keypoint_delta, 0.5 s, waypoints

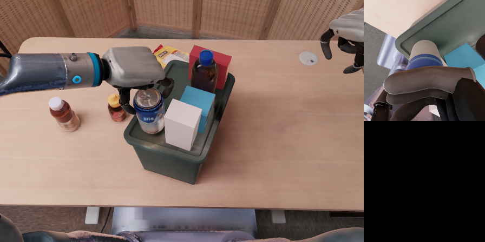R 333 450 392, -8 98 -19, -47 13 87, 39, tips -27 92 114, -46 128 133, -46 75 91, -54 66 71, -70 67 55. L -72 490 317, 14 97 -22, 86 0 51, 64, tips -3 84 128, 11 140 140, 18 75 88, 38 80 89, 57 85 83. Camera 860, 0 87 48, 100 0 0

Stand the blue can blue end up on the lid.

R500500500502499495498500504t500501499i500500500 L501512500461499475540499522t500500500i500500500r500500500
